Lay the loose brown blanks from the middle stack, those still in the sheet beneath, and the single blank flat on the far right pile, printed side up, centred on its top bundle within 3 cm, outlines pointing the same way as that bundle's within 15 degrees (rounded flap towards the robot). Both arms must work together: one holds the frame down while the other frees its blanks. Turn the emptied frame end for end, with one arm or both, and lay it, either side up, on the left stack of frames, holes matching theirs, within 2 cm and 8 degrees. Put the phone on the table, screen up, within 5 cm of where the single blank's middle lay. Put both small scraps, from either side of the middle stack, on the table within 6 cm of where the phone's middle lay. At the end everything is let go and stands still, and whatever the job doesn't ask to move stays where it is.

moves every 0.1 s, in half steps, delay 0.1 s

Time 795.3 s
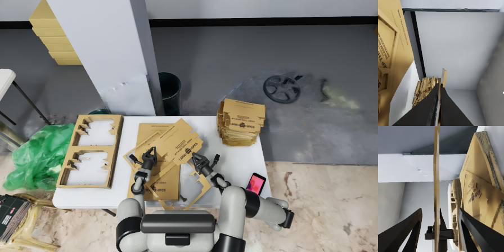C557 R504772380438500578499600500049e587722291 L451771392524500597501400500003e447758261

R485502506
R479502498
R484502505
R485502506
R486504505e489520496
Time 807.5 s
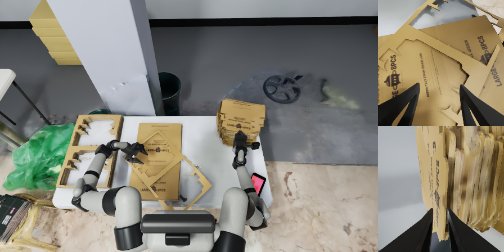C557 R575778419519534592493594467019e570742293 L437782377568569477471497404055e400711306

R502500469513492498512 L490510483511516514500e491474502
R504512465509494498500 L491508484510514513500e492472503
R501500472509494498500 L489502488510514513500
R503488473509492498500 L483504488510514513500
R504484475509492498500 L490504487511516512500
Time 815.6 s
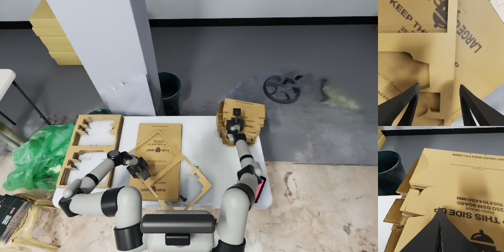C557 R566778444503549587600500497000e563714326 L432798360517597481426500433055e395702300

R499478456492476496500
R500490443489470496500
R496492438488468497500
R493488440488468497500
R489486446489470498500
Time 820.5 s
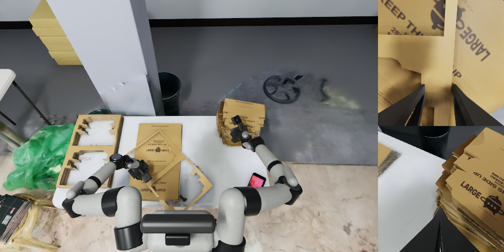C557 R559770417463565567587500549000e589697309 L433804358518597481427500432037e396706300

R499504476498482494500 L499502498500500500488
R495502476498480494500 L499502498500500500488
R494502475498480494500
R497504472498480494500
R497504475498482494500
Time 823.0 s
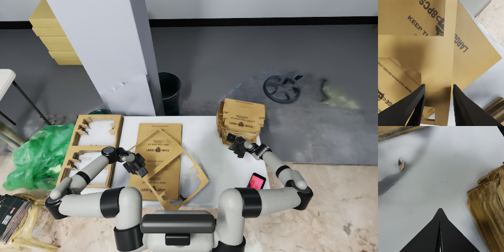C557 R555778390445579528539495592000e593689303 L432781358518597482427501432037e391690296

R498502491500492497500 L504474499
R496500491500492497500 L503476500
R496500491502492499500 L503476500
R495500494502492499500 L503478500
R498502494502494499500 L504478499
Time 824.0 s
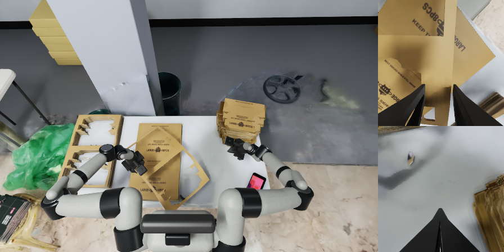C557 R554779387445580523530493595000e593688302 L432775358517597482427501432037e390685295

R500502493499494498500 L504480499
R498504494499494498500 L502480499
R498502494 L503480498
R496502495502494499500 L504480499
R496500495 L504482499
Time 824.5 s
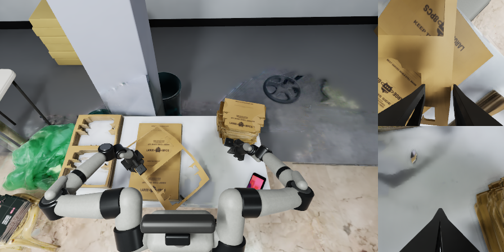C557 R554780385445581521527493596000e593688302 L432772358517597482427501432037e390684295

L504488499
L504490499
L504490499
L504490499
L504490499
L502494499
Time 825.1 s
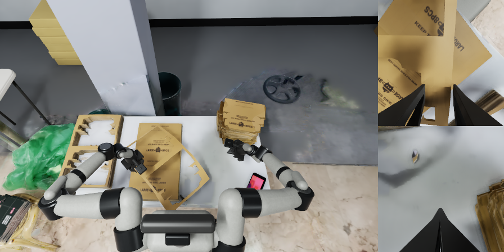C557 R554780385445581521525492597000e593688302 L433771358518597482427501432037e390683294

hold
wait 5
R494504489502490499500 L495494504500490500490
R489508478502482496500 L486488508500482500490
R489512471504480495500 L480486510501478502490
R489508476502482496500 L483488510501482502490
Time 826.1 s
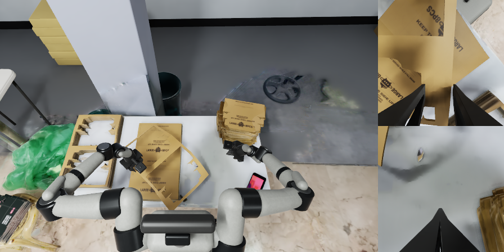C557 R553780383445581518518491598000e593688302 L432769358518597482431499428037e390681294

R489506478505482496500 L486488511502482499490
R488508477505480496500 L487488512503480498490
R485510474505480496500 L482486513503476498490
R490510480505484496500 L486488511502482499490
R489510478505484496500 L483490510503480500490
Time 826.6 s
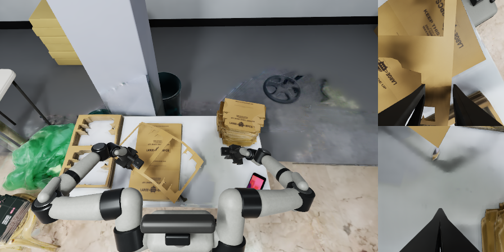C557 R549782377445583511498486599000e594688301 L427766360521597485447499415037e389677291

R486508478508482497500 L480490513503474500490
R484510475506480498500 L477490512503472500490
R483510478508480497500 L475490513504472499490
R483510478508480497500 L476490511503470498490
R483508480507484500500 L477492509503476500490
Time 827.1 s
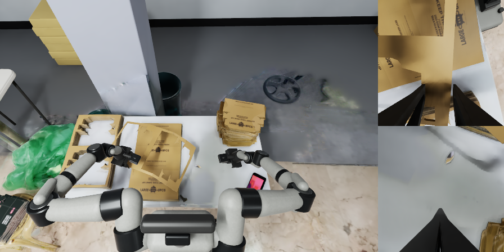C557 R547783372447585506481481596000e594688301 L422764362523597490465499406037e389673289

R485508484507486500500 L480492510503480500490
R484510479509482498500 L486494511504480499490
R483510478507482500500 L484496509503482500490
R482510479507484500500 L482496509503482500490
R480510480510482500500 L480494510503480500490
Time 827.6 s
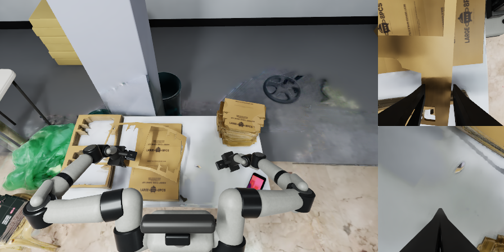C557 R542785366448585503464475590000e594688300 L417763363525597495485499401037e389670287

R479508478510482500500 L480494510503480500490
R480510480510482500500 L480494510503480500490
R478508481510482500500 L478496511503476500490
R478508481510482500500 L476496511504478502490
R474508479510480500500 L474494509504478502490
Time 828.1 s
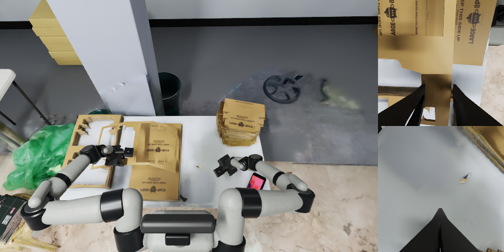C557 R538787361449586502448468579000e594689300 L413762364526597499503498400037e389668285

R474508479511480502500 L473494510504476502490
R474508479510480503500 L473496510504476502490
R472510479510480503500 L474496509503476500490
R470510480511480502500 L473496510503474500490
R466508478512478503500 L468494511504472502490
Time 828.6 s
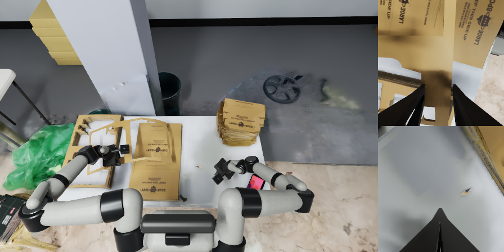C557 R534789357450587501434461565000e594689300 L408761364526596505523498403037e390667284

R467506479512478503500 L464494512504472505490
R470506480511480502500 L464496509502474503490
R467506479512480503500 L467496509504474502490
R475506486508486504500 L474498509504482502490
R476506485505486504500 L473496510502482503490
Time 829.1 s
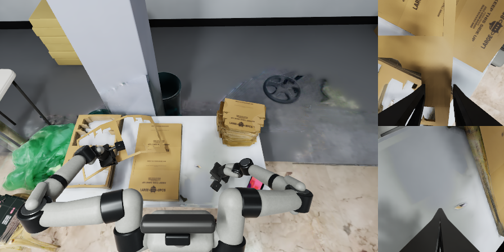C557 R529790352450587502424456547000e593691300 L403760365525596510544498410037e390665283

R475506483510482503500 L470496510502478503490
R467506479512480503500 L466496511502474503490
R471504481508486504500 L476496511504482502490
R474504485508486504500 L476496511502482503490
R475506486510482503500 L473496510502478503490
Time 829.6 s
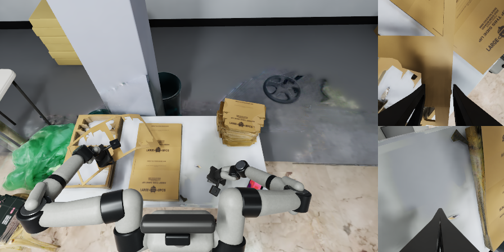C557 R524791349450587501418452533000e593692300 L399760366523596513557498418037e390665283

R467506479511478504500 L466496511504474505490
R472504483506486505500 L478496511504484502490
R474504482508486504500 L480496513504484502490
R474506482511482502500 L475498513502478503490
R466506478511480504500 L470496517504476505490
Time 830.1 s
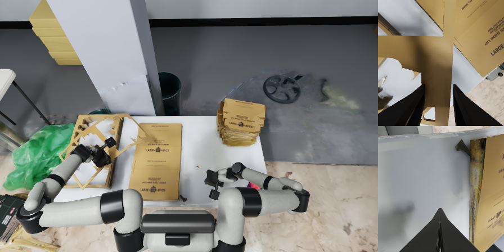C557 R521792346450587502415450516000e592693301 L394759366520597517570498429037e390665283

R473504487506486505500 L480496517504484502490
R476504488508486504500 L480496517504486502490
R472504483511482502500 L479498518502482503490
R465506476511478504500 L476496521504478505490
R471502484506486505500 L483496518504486502490
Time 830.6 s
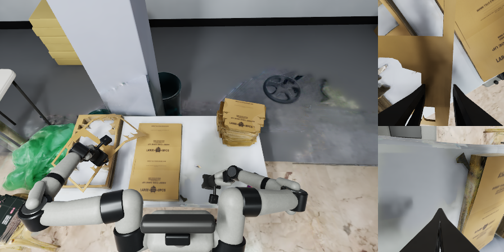C557 R515794341450587501413450495000e592695301 L389759367516597519582498443037e390666285

R475502486508488504500 L481498522504484502490
R474504482511482502500 L476500528502476503490
R466506478511478504500 L475502533502474503490
R473502487506486505500 L486502525502484503490
R476502488506488505500 L489502526502486503490
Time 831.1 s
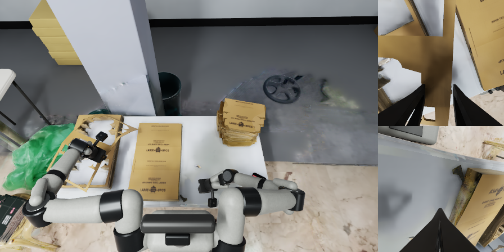C557 R511795338450586501415451479000e591697302 L386759371512597522590498457037e390669288

R476504485508486504500 L485504531502482503490
R470504480508484504500 L482504536502480503490
R468502481508484504500 L485506534502480503490
R477500489505490504500 L491506522502488503490
R480500490505490504500 L491506522501490502490
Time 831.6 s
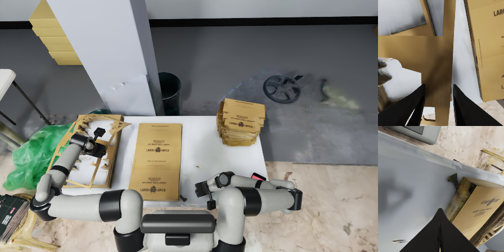C557 R507796335449586501419453464000e590699303 L383760377508597524596499471037e390673293

R480502490505490504500 L487506522501486502490
R476502485505488504500 L486506528502484503490
R476500488505490504500 L489508523501486502490
R479500488504490505500 L490508520501488502490
R480500490504492505500 L489506518501488502490
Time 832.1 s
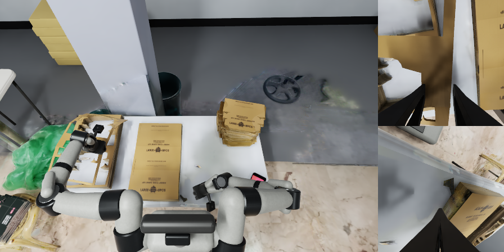C557 R505797333450586501423455455000e589700303 L382760382506597525598499481037e391677297

R484500492502494503500 L491504514500490503490
R484502492502496503500 L492504513501492504490
R484502495502496503500 L492506513502492503490e502522509
R482504493 L489504516501492502490e502522509
R485504494501496504500 L490508510500492503490
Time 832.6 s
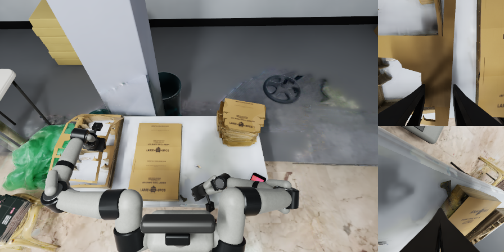C557 R503798331449586501425457449000e588701304 L381761385504596527599499489037e392681300

R486504495 L495512506498494501490
R486504495500498503500 L489508508500492503490
R489506496501498502500 L488506511500492503490
R492508496 L491504512501492504490
R492508496501498502500 L492504513501494504490
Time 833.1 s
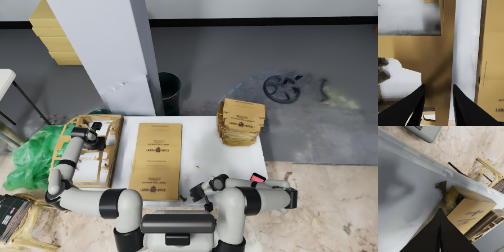C557 R500798330448585500428456446000e588703304 L380762387503597526600499494037e393684302

R490506497 L491500514501492502490
R490506497501498502500 L490502513501492502490
R490508497 L487500512501492504490
R490508497501498502500 L491500512501494504490
R493506498 L493498508
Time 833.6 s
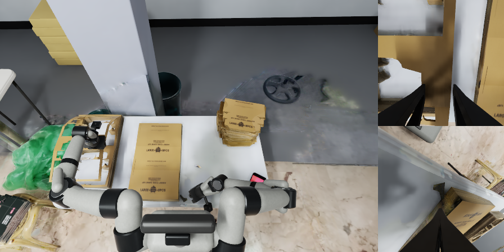C557 R499799329448585500429457444000e587704305 L379763389501597526600499500037e394686304

R496504498 L494498505
R497504500 L492498503
R497504500 L492498503
R497504500 L492498503
L495500504
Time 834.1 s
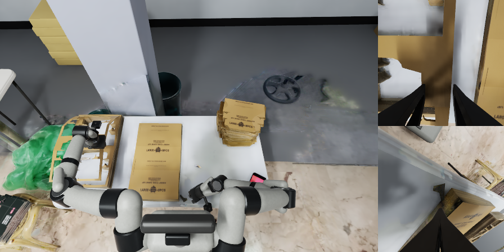C557 R499799329448585501429457443000e587704305 L379763390500597526600500500037e394686305

L497500502
hold
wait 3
R494508499503496500500 L498512501
R488518497506492501500 L500524500
R484522495506490501500 L502534499
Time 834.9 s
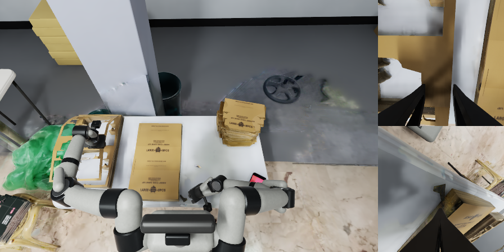C557 R498801330448585501430458442000e586705305 L379763390500596526600500501037e395687305

R482520493506488501500 L502536499
R488514497503492500500 L500530497
R490510500 L502526499
R493510500 L500530500
R494510499502498499500 L500534500
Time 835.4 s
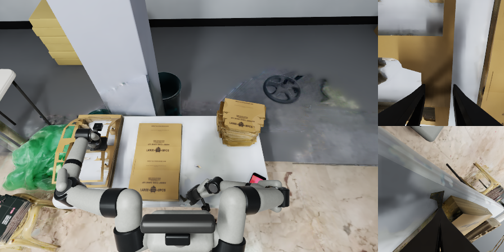C557 R495805329447585500434459436000e583709307 L378770390499597526600501502037e395690306

R493510500 L506536501
R496506501 L506530498
R496508501 L507528500
R495510504 L504530499
R492512503 L506534501
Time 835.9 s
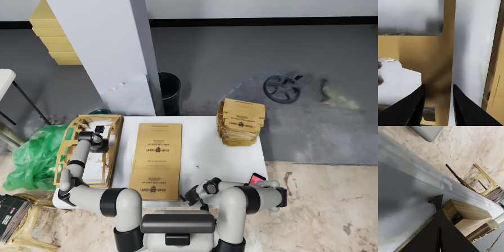C557 R493807328447585500435460435000e582711307 L378776390498597526600501502037e397694308

R491510504e488502511 L506534501
R494508505e491498512 L506528498
R498506504 L506530498
R497504510 L504532499
R496508508 L507536500
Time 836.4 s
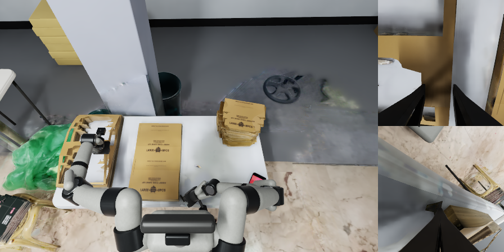C557 R492810327447585499435460435000e580713309 L378782391498596526600502502037e398697309

R495508506 L507536500
R496506505 L506526498
R499506506 L507524500
R502508506 L507530500
R501510504 L507536500
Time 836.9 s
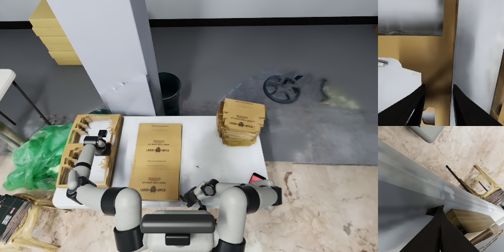C557 R491812327448585499435460435000e579714309 L378788391498596526600502502037e400700310

R501508504e494496509 L509530498
R510506507e497490510 L508530497
R523504511 L506528498
R531504512 L506520498500502497516
R535504514 L509512498499502496516
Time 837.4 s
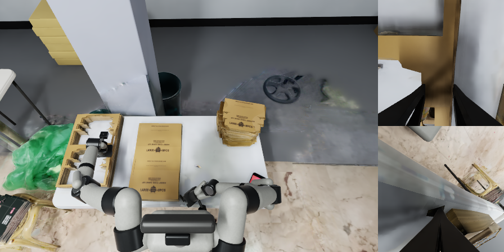C557 R491812328446584499436458435000e578713310 L378794391498596527600502502038e402703312

R541506515 L506508498499502496513
R544506515 L505506496
R540506513 L506494498
R534506512 L506482498
R528506511e502482506 L500472497
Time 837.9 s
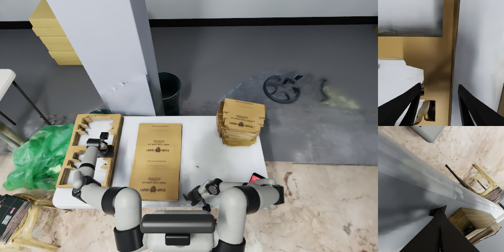C557 R496812329446584499436458435000e580711309 L379794391499596527600500501051e402703312

R528506511e500480507 L498468494
R526504511 L496476495
R519498508 L498476494
R516494505 L500476493
R514488505 L498470494
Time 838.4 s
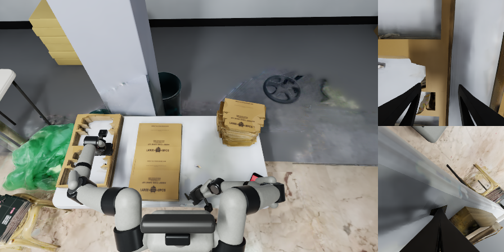C557 R499812330446584500436459435000e580709310 L379788392500596527600499501051e400700310

R510484503 L498468497
R503484500 L498476497
R502490503500500493528 L498478494
R501494502499500486528 L500478493
R497492502499500486521 L501478494
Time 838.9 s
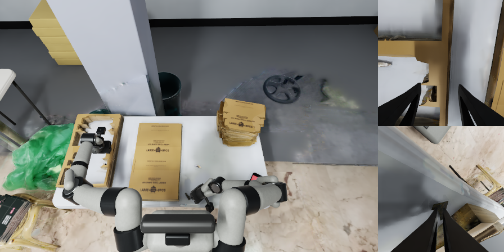C557 R501810331450586500434462435015e581706311 L379781392500596527600499501051e398696309

R487490502502500489500 L499478496
R490492503500500490500 L501482494
R493492500500498490500 L498484494
R494492502500498493500 L498488494
R490490503499500486500 L501494494
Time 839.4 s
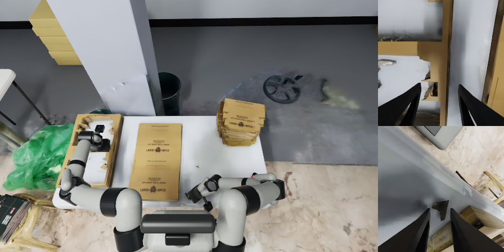C557 R500810332458591501430468436027e579706312 L379776392500596527600500501051e397694308

R490490503500500480500 L502500493
R483486508501498482500 L502502493
R486486508501498484500 L500502493
R488488507501500484500 L500502493
R488488511501500484500 L501500494
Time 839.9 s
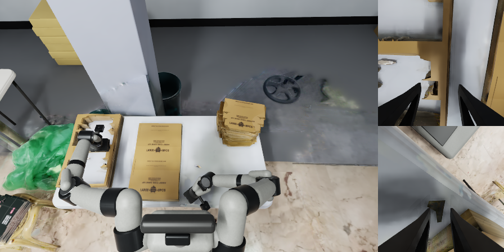C557 R499809331473596499426479436027e575706316 L378776392500596527600500501051e397693308

R487488512501498484500e475494523
R488488514502498483500 Le498510497
R495490514504500485500 Le498510497
R497494502499500486500
R497494502500500483500 L496504498
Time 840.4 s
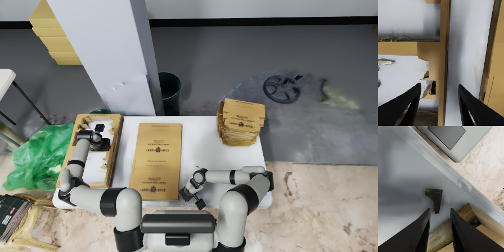C557 R496807332486599500424489436027e570706321 L380775392501596527600498501051e396694307

R493492508501498482500 L496500501
R492490509500498483500
R494492509501498484500
R497494510501500492500
R498494507
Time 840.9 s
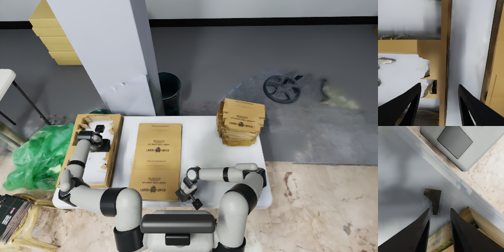C557 R494807332500600499424499435027e564707324 L379775391501596526600499501051e396694307

R505496506
R504496505
R503496508
R505496506
R503496508
R501496504
hold
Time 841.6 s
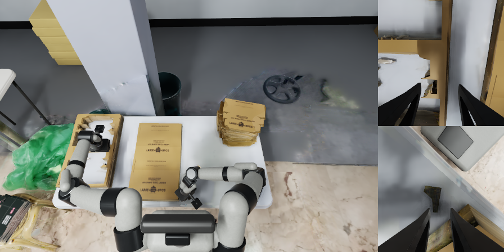C557 R494807333500600500424500435027e564707324 L379775391500596526600499501051e396694307

hold
hold
R501508504
R502518509
R502526513
R495526506
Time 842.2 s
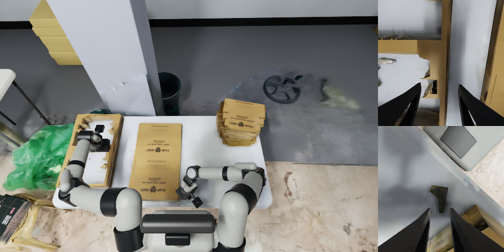C557 R496808335502600500423501436027e563707325 L379775391500596527600499501051e396694307

R493522500
R495516496
R494514495
R495514496
R495510496498498501488
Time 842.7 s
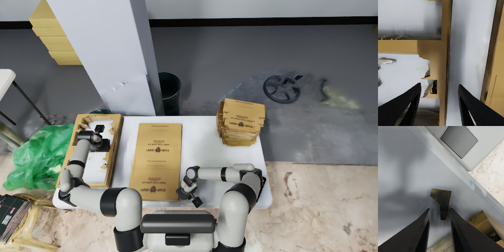C557 R496812336501600500423501436027e562710324 L379775391500596527600499501051e396694307

R495506496500498503488
R496504498501500502494
R498502497
R496502495
R496504495
R496504495498500501485
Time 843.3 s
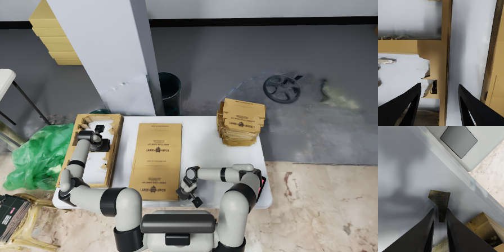C557 R495813336501600500424501435016e561710324 L379775391500596527600499501051e396694307

R498502497500500500485
R499502496500500500486
R498502497498500501486
R499504496500500500486
R499502496
R498502497
R499482498
R499462498
R499448498
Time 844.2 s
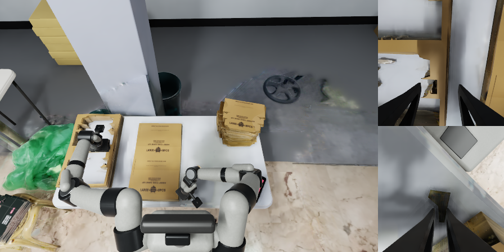C557 R495813335501600500424501435015e561710324 L379775391500596527600499501051e396694307

R507446510
R508466507
R506486505
R505496504
R503496500
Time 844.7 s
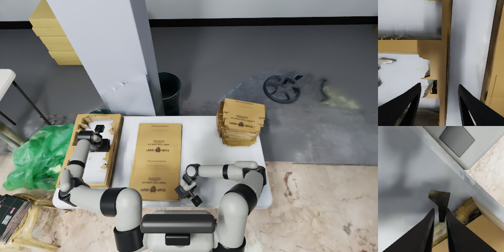C557 R495804335500600500424500435015e564705325 L379775391500596527600499501051e396694307

R503496500
R503496500
hold
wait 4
R512500526500506500490
R525500554500510500490
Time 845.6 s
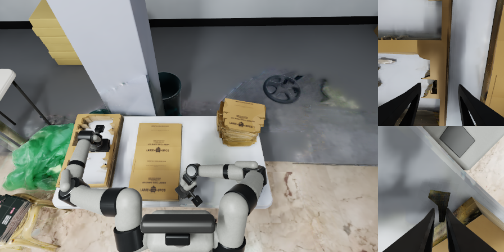C557 R495803335501600500424500435015e564705325 L379775391500596527600499501051e396694307

R533502575500514500490
R537502577502514499490
R534502569500514500490
R531502569500514500490
R531502572503514500490
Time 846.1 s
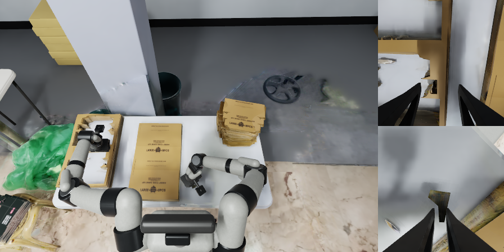C557 R503803351501600499417500444015e564703326 L379775391500596527600499501051e396694307

R527502570503512500490
R523500568501512502490
R525500571500512500490
R524500569500512500490
R523500568501512502490
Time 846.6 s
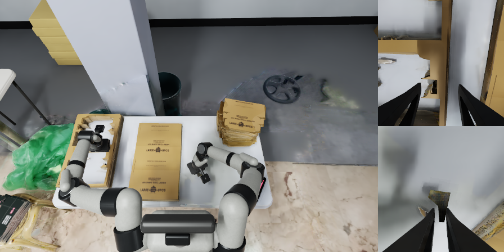C557 R511804368501600499411501455015e561702329 L379775391500596527600499501051e396694307

R522500566501512502490
R523502565500512500490
R518508554498510501490
R511514544500508503490
R500532520
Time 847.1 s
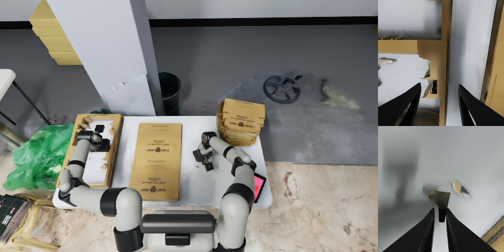C557 R519803386502600501407502464015e553703332 L379775391500596527600499501051e396694307

R494544502
R490544493
R489536496
R490520503500502503518
R491510502500502503518
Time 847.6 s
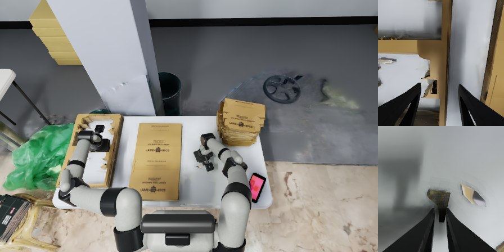C557 R520811387502600500407502464016e546708333 L379775391500596527600499501051e396694307

R490504500501500502515
R494502499
R494502499
R498504501
hold
